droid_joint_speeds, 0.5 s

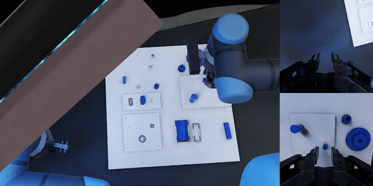R joints -195 -75 119 -135 -90 -91, 510 -249 62, 0 0 -100, 97 -24 0, 27. L joints -202 -103 127 -119 -90 5, 407 226 198, 9 -4 -100, -46 -89 0, 27. Camera 186 61 1058, 31 -9 -94, -29 -96 0

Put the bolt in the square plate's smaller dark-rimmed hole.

[0.00, 0.05, 0.02, -0.07, 0.00, 0.00, 0.69, 0.00, 0.00, 0.00, 0.00, 0.00, 0.00, 0.68]
